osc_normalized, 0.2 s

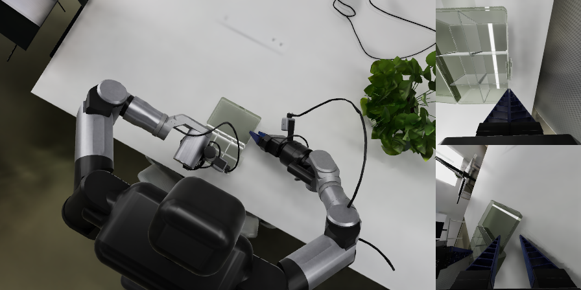R 417 -22 38, 22 80 -55, 43 -59 -68, 45. L 245 121 42, 0 0 -100, -100 1 0, 1. Camera 108 -56 1491, 14 9 -99, 48 -88 -1

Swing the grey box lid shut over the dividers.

[0.007, 0.066, -0.002, -0.002, -0.006, 0.003, 0.14, 0.000, 0.000, 0.000, 0.000, 0.000, 0.000, 1.00]
